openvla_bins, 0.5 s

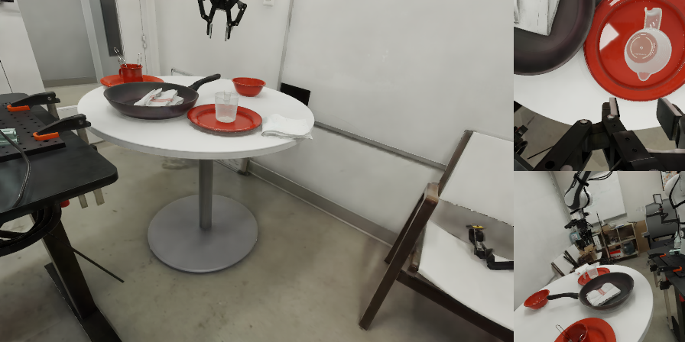R -110 -387 729, -20 83 52, 97 11 20, 42. Camera 336, 11 -85 -52

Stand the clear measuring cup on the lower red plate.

128 128 128 128 127 128 121
